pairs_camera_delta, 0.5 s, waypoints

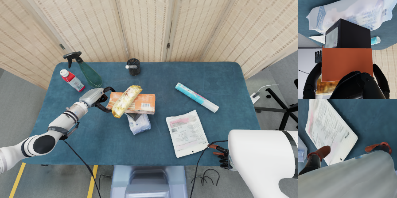R 332 268 647, -50 -10 86, 58 70 42, 68, tips 18 74 136, 18 136 148, 1 78 88, -14 83 75, -29 89 63. L -183 13 616, 85 24 46, 4 -92 39, 88, tips 34 74 134, 45 149 143, 46 79 85, 56 80 67, 67 77 50. Camera 761, -2 -39 -92

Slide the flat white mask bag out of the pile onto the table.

R: position x=+21 y=+1 z=-46 rotation rx=+0.1 ry=+0.0 rz=+0.5 grip=+7 thumb thumb_x=+0 thumb_y=+0 thumb_z=+0 index index_x=+0 index_y=+0 index_z=+0 | L: position x=-54 y=-3 z=-8 rotation rx=+0.0 ry=-1.2 rz=-1.8 grip=+6 thumb thumb_x=+0 thumb_y=+0 thumb_z=+0 index index_x=+0 index_y=+0 index_z=+0
